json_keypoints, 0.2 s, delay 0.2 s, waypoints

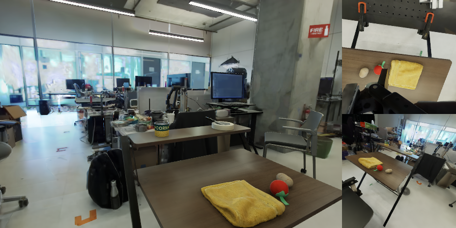R 303 37 466, 10 7 -99, -20 98 5, 90. Camera 262 514 355, 90 -40 -17, -40 -92 2
{"arm": {"points": [291.5, 28.6, 585.4, 314.2, -16.8, 463.4, 292.0, 91.2, 469.1]}}

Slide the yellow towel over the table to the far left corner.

{"arm": {"points": [311.7, 33.7, 566.9, 331.4, 2.7, 445.6, 315.1, 81.9, 449.8]}}
